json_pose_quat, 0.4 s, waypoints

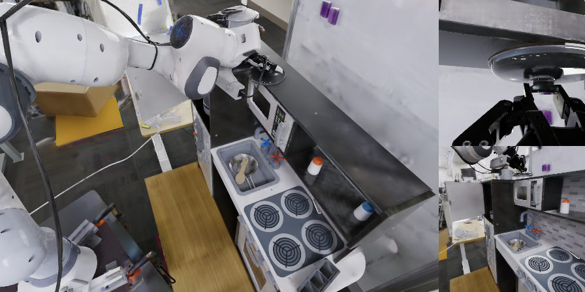R 782 -95 420, 85 -13 -51, 15 99 0, 31. Camera 189 -473 816, 46 47 -75, 71 -70 0
{"arm": {"position": [0.782, -0.095, 0.420], "rotation": [0.494, 0.066, 0.867, -0.036], "gripper": 0.031}}

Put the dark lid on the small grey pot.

{"arm": {"position": [0.775, -0.094, 0.438], "rotation": [0.485, 0.066, 0.871, -0.036], "gripper": 0.000}}
